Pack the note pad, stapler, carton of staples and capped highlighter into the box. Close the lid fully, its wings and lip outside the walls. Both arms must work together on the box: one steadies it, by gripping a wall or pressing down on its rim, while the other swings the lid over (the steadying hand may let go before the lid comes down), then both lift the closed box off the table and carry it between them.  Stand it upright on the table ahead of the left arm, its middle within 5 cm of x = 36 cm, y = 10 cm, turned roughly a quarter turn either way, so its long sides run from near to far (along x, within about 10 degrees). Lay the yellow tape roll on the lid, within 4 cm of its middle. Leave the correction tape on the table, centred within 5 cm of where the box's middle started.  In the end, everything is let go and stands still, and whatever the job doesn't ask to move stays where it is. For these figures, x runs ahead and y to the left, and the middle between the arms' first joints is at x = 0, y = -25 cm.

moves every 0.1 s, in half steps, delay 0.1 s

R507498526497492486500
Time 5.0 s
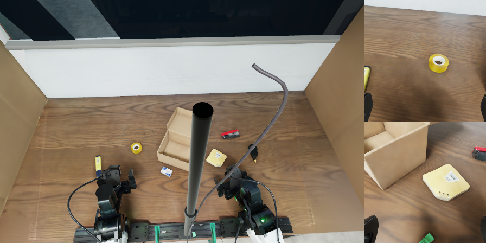C556 R553724333467551579591494542093 L442715333493537593599494510093

R514496553493482474500
R517504567488472461494
R507492568490460461495
R504480576496452462495
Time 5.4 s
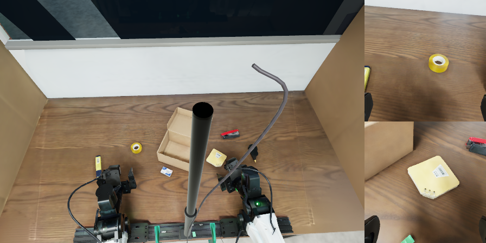C556 R557728341473563573588487545090 L442715333493537593599494510093

R506480580498452462500
R510482583498452462495
R512484583498452464500
R518486585496452466495
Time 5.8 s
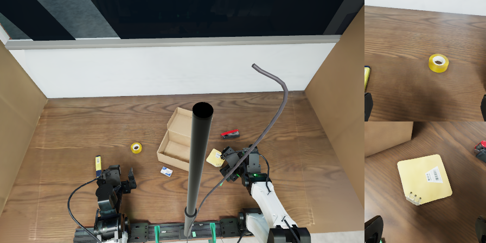C556 R559731352472576558574478564084 L442715333493537593599494510093

R518486585495452468500
R520488587495452470500
R520490587495452470500
R524490587495452472494
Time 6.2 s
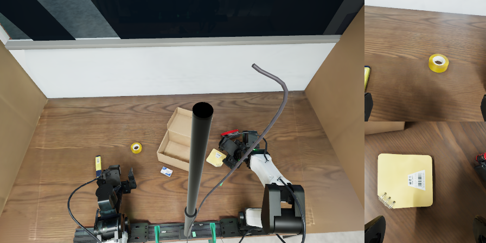C556 R562732363473586543553476581080 L442715333493537593599494510093

R526492589495452472494
R532494592495450474494
R532498592495450474500
R534498592493450476500
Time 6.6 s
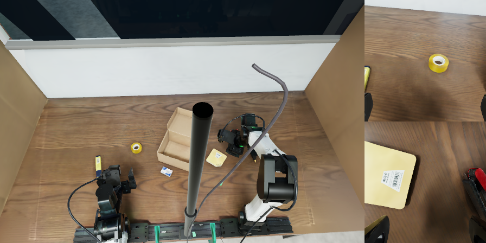C556 R565733375475593527529480594072 L442715333493537593599494510093

R534500590493450478500
R534502590493448480494
R534504586493450482494
R527504565497462486500
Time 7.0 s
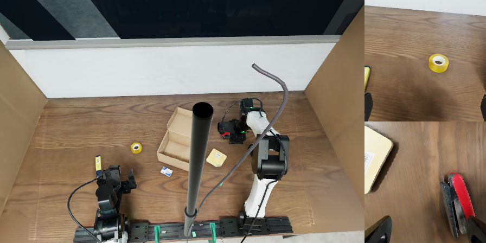C556 R568734385478597514506487599069 L442715333493537593599494510093

R525510555498470490500
R524512545498474492500
R522518545498478494500
R520518537496480494500
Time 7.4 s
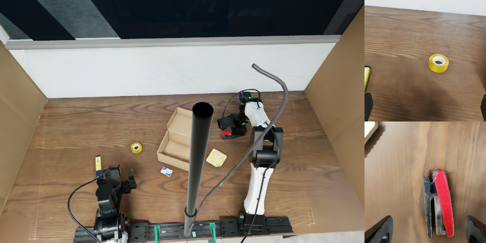C556 R570736394482598505486493599066 L442715333493537593599494510093

R519516531498484496500
R517510527500488496500
R513512519502494498500
R511516515
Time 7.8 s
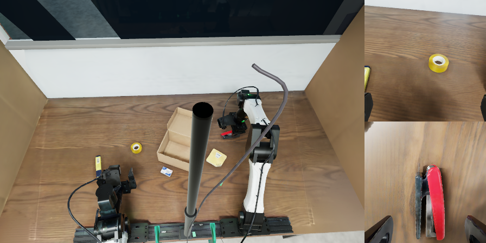C556 R571738397483599501479496598066 L442715333493537593599494510093

R512520511
R510526506
R510526502
R510524498
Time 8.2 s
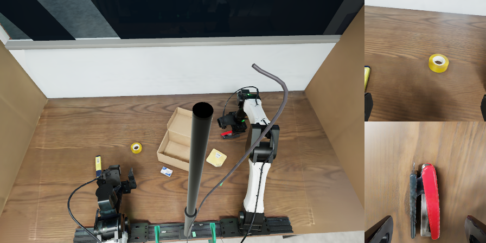C556 R571739399483599503478494597066 L442715333493537593599494510093

R510522498
R510522498
R510520498
R510520498
R508518498
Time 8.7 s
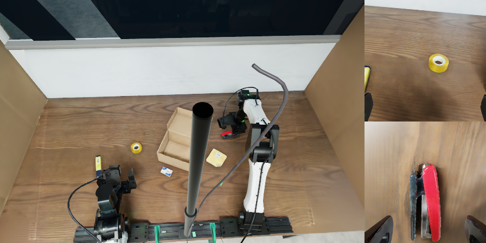C556 R571740399483599502478494597066 L442715333493537593599494510093

R506510498
R502504500
hold
hold
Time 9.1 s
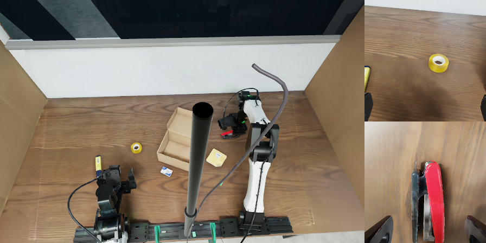C556 R572742398483599501478495597066 L442715333493537593599494510093

R502516504498498498500
R506530508
R504544508496498498500
R502546508
R500536504496498500500
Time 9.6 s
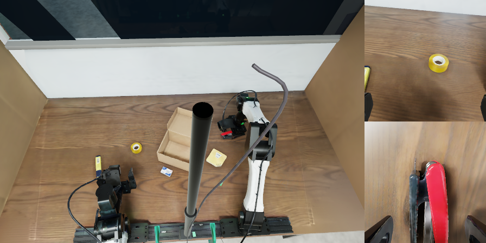C556 R573748399484599499477498597066 L442715333493537593599494510093

R498532498
R498524498494498500500
R498514498
R498514498496500500460
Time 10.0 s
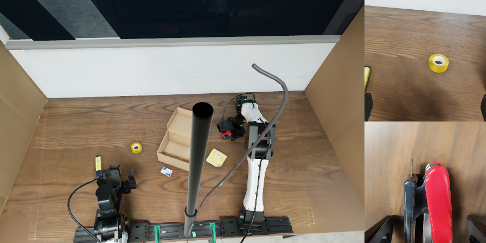C556 R573752399484599497477499597066 L442715333493537593599494510093

R498514500498500500460
R498514502498500500477
R496514504500500500493
R496514504500500500494
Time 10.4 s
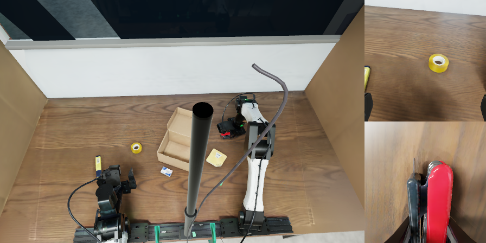C556 R573752398484599495477501597029 L442715333493537593599494510093

R496514504500500500494
R496514504500500500504
R499468516506500500500
R501422526514500501500
R503402522510500500500
R503390512506500500500
R503412514510500500500
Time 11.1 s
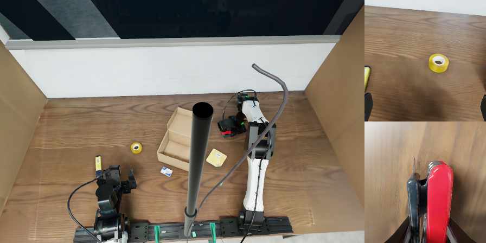C556 R573746398484599493477503597029 L442715333493537593599494510093

R501438518512500501500
R499452516512500501500
R499452516512500501500
R499454518512500501500
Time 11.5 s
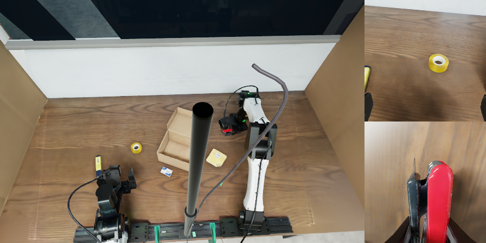C556 R574743398484598493477504597029 L442715333493537593599494510093

R499454518512500501500
R499460514512500501500
R498468508508500500500
R498474506506500500500
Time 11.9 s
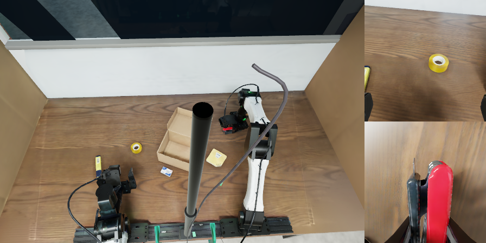C556 R574740399484599495477501597029 L442715333493537593599494510093

R498482504
R498492502
hold
hold
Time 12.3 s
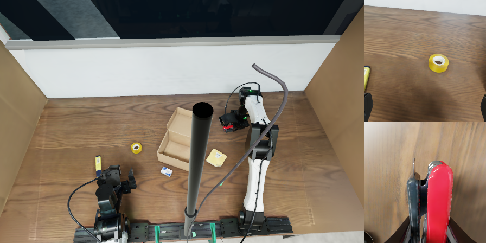C556 R574737400485599498477499597029 L442715333493537593599494510093

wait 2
R481486479496506502500
R462474458492512504500
R456472450490514506500
R446466447488516505500
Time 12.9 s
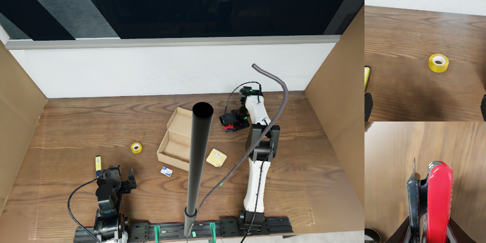C556 R573733397484599498480499598029 L442715333493537593599494510093

R442468445486518503500
R439466439486520503500
R452476454488518501500
R450476454488520501500
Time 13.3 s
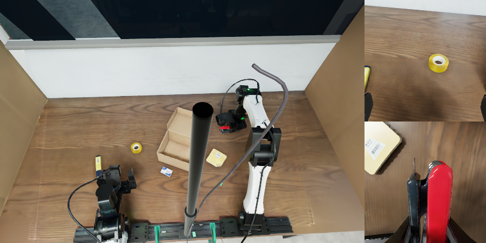C556 R565724390482598496486501599029 L442715333493537593599494510093

R446480451486520501500
R437476441484522501500
R446482453486518501500
R442486455486518501500
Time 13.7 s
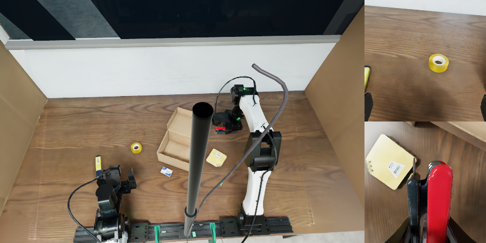C556 R558717384482598495494504600029 L442715333493537593599494510093

R436492455486520501500
R422492446484520501500
R436496455486518501500
R434502461486518501500
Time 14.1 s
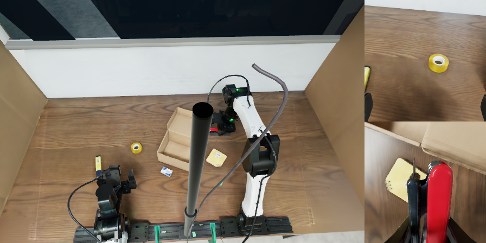C556 R549712378481598494501506600029 L442715333493537593599494510093

R428510463484518499500
R414514458482518499500
R434516465486514499500
R435518467486518501500
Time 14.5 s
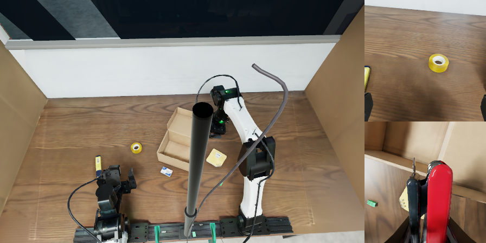C556 R537710373480598492506509599029 L442715333493537593599494510093

R431522467486520499500
R418526462484520499500
R431526469486516499500
R435536469484520499500
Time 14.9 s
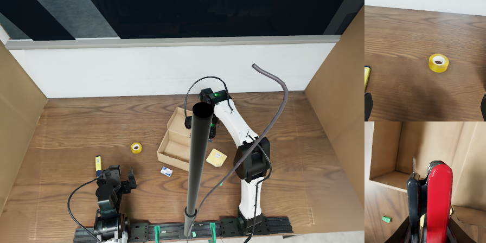C556 R527710369479597490513513598029 L442715333493537593599494510093

R433548469482524499500
R422558462480526499500
R436554463480520499500
R448572466478520497500
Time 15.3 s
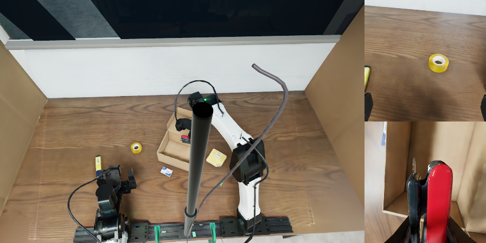C556 R517712366476597490521515597029 L442715333493537593599494510093

R455592472478520495500
R455608468476520493500
R464600466476514493500
R478612467476510491500
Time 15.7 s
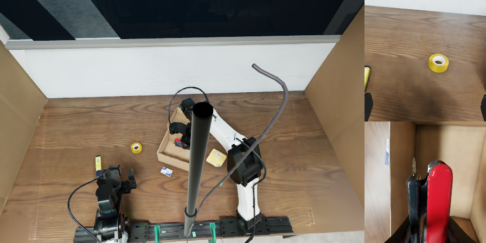C556 R509719363474596490528518594029 L442715333493537593599494510093

R489624473478508491500
R495636472478506489500
R497614468478504489500
R499612468480502489500
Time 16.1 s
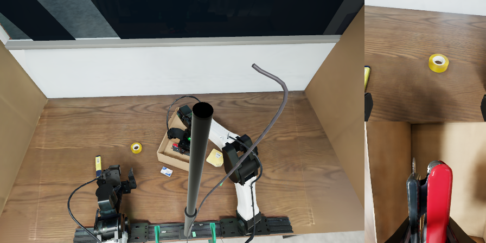C556 R508731363473596488532521593029 L442715333493537593599494510093

R499616474486500493500
R501612472484500491500
R506610464480500489500
R503602468484500491500
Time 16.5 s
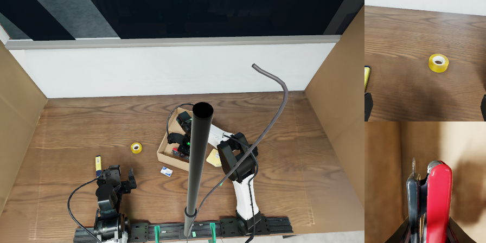C556 R507741363474596487532521592029 L442715333493537593599494510093

R501572480490500494500
R505544486492498494500
R503534486492498494518
R503534486492498494518
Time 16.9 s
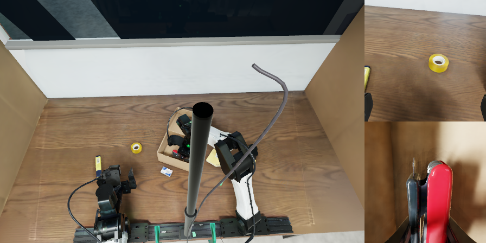C556 R507745363473596487532521592032 L442715333493537593599494510093

R503534488492498494511
R501534488494498494500
R500534490494498496500
R503534488492498494500
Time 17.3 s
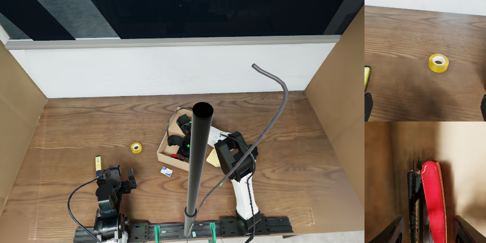C556 R507745363473596487532521592046 L442715333493537593599494510093

R503530488494498494500
R500520490
R500478498 L518502505494504502500
R500444502502500500500 L538504510490510504500
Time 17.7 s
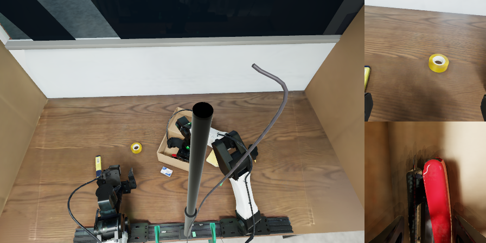C556 R507749361476596484532524592046 L443716333494538592599494509093

R498446510 L528500509492504504500
R493424516510502504500 L516492511494498504500
R495402514510502504500 L515488513496498504500
R493384516512502507500 L525490513494502504500
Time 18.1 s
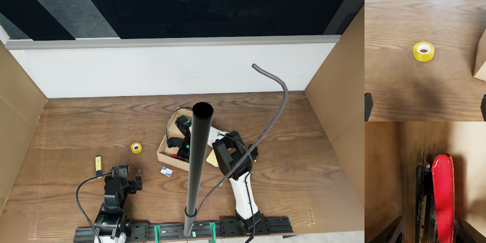C556 R508745359479596480532526591046 L450720334502546589600496500093

R509380514518506507510 L533486516494504506500
R532390505520512505510 L537484520494506506500
R542408498518516503505 L531478521496504504500
R564428495524522503538 L535478522496504502494
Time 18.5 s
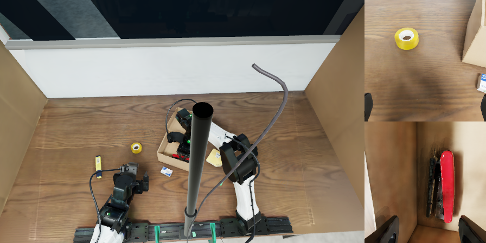C556 R509731360477596485532523592055 L457726335507556583600500492093

R586448494526528503538 L545480524496508502494
R580460498524526503518 L541478524500508500500
R582464500526526505500 L541482524498508500500
R586472500528524505500 L545482526498512500500
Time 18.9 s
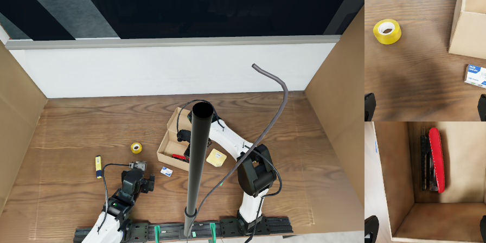C556 R519724358473596498541513590093 L464729336511563577599502484088

R586478496524522505500 L547482526498512500500
R586494504522520505500 L549482524498514500500
R584514510520516503500 L555484525498518498500
R582526508516512501500 L557482527498518496500
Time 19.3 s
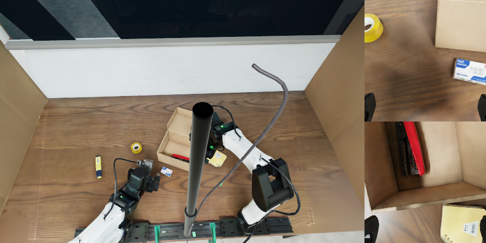C556 R531723359470594514551504586093 L470732337514569571597504477088

R574536511514508501500 L561488525496520496494
R567540517514504501500 L565490525496524496494
R561542515510502500500 L565490525498524494500
R550544510506500500500 L561492525500522494500
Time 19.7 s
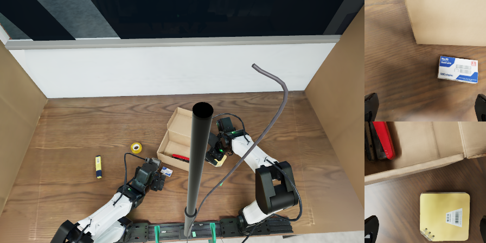C556 R542731362471593522556497583093 L477737338519574564595503468083

R536546506 L557490527502520494500
R528550499500498502500 L551490524502518496500
R524544497 L545486524502516494500
R520534497 L541482524504514494500
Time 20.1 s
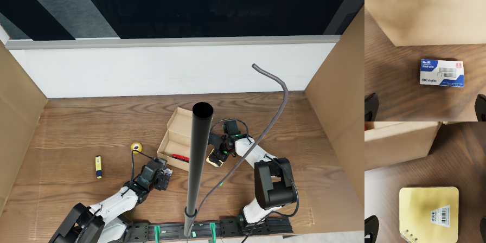C556 R548738365472592526556494583093 L482741339524577559592501461083

R518526497 L539478524506512494500
R514520495500502504500 L535476524506510494500
R510520494 L531478523508510494500
R506520492 L527482525508508494500
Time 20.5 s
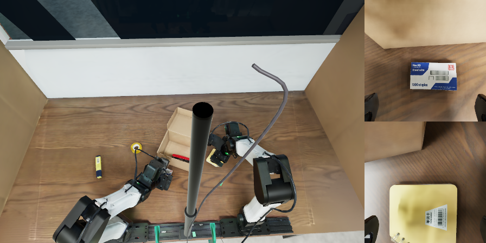C556 R550741366472592526555494583093 L484742340526578557591500458083

R504522492 L525488523508506496500
R504522492 L521492521506506496500
R504518492 L519490519506504496500
R504512490 L515488517506504498500
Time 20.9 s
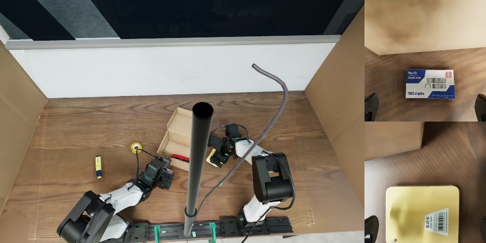C556 R550744366471592527555493583093 L486743341528577557590499457083

R504508490 L513484515506504498500
R504506492 L513484515506504496500
R504506492 L515482515506504496500
R504504492 L513484513506504498500
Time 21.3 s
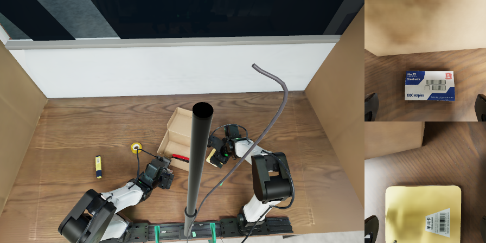C556 R550745366471592526555493583093 L486744342528577557590499457083

R506504494 L511486513
R504500498 L511486513
L510488510
L506492504
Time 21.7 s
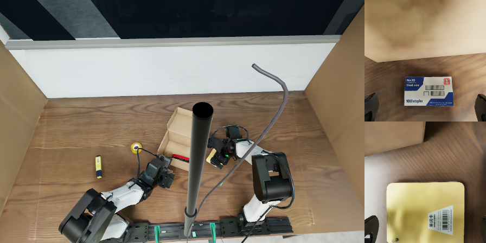C556 R550746365471592526556495583093 L487743343529576559590500456083

L504496502
hold
hold
hold
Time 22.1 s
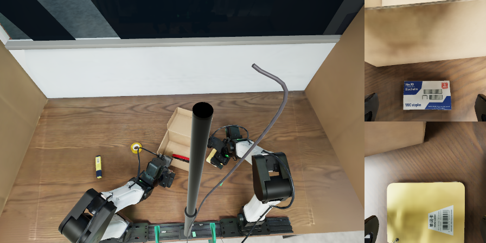C556 R550746365470592525556495583093 L488742343530575559589500455083

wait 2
R506502500500500496500 L504514504496498498500
R510506500500502492500 L506528506494496498500
R510518496494502492500 L502540510494496498500
R510530490490502492500 L498544510494494500500
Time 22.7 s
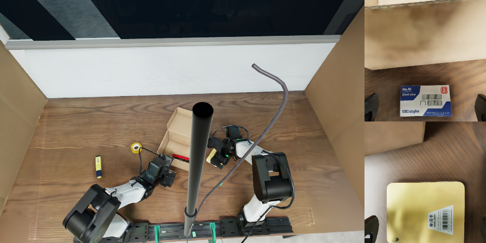C556 R551746365471592526556495583093 L489744345530575559589499455083

R511542484486502493500 L494542504492494502500
R509548482482502493500 L490540496490494504500
R507538484486500495500 L494526496494498502500
R503528488490500498500 L496518494496500502500
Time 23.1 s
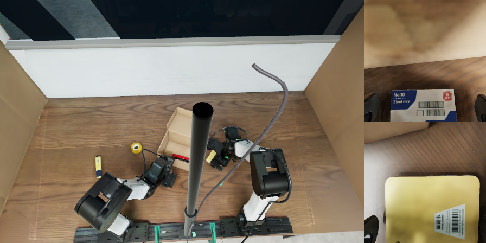C556 R551751363472594519556500583093 L490750345529577556589500454083

R502514494494500498471 L496512494496500502460
R502514494494500498471 L494508496496498502460
R504514496494500496485 L494506498498498502473
R504514496496500496485 L494506498498498502485
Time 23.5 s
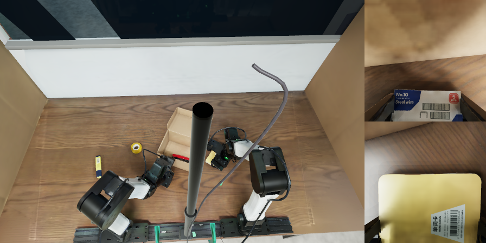C556 R551752362471594518556501583079 L490751345529578556589499454051

R504514496496500496485 L492506498498498502485
R504514496496500496490 L492506498498498502485
R508470510504500496490 L496466504504494498490
R511428527512502497490 L500424510510492492490
R511404515510500496490 L492400494508496494490
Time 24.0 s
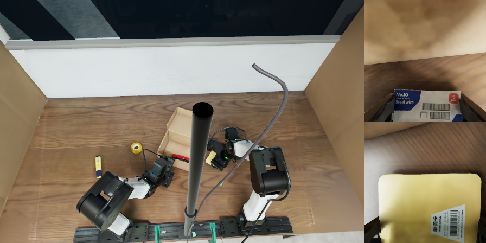C556 R551752361472595516556503582079 L489750344528579554589500454051

R512384511512500499490 L489390481508500494490
R505408518514498499490 L493426486506500496490
R503442524514498499490 L500458498506500494490
R501466524512498499490 L504484504
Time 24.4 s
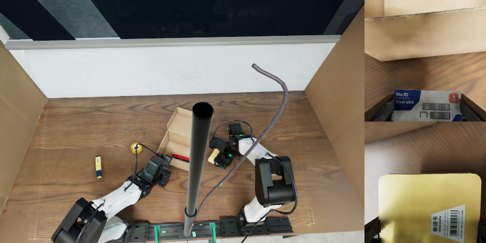C556 R553741359473595515557504582079 L487737341529578556589499455051

R501472520510498498490 L500492500
R501472520510498498490 L502490502
R501472520510498498490 L502490502
R501474518510500498490 L502490504
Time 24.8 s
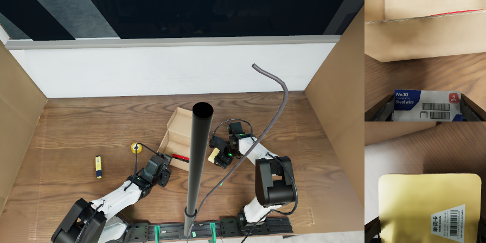C556 R553740360473595516557503582079 L487737341529578556589499455051

R501480512508500498490 L502490504
R500488506 L502494502
R500496502
hold
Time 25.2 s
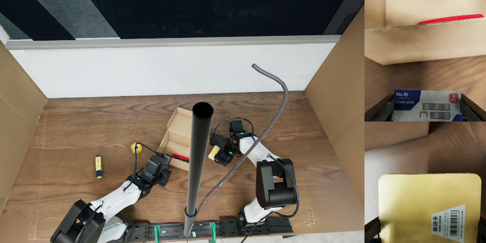C556 R553737362473594519557499583079 L487736342529577557589499455051

hold
hold
L502468506500498500490
L505438512498496502490
L524410539498492500490
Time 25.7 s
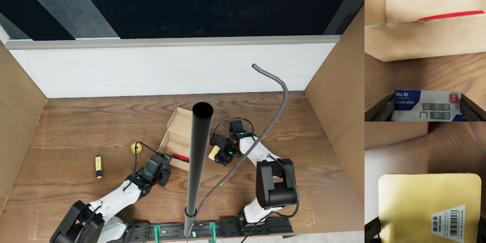C556 R553737362473594519557499582079 L487734341528579554589499455051

L539404562496490502490
L543442576492490502490
L536484580492488504490
L531512575490486506490
